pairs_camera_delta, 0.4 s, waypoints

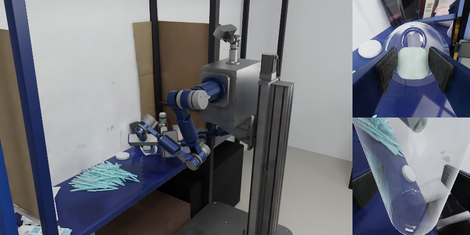R -156 171 1918, -98 14 12, -10 -95 29, 83. L -161 151 1848, 2 28 96, 100 -1 -2, 43. Camera 906, 0 -94 -34

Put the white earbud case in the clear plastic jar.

R: grip=-41 | L: position x=+5 y=+7 z=+23 rotation rx=+0.3 ry=-1.6 rz=+0.6 grip=-43
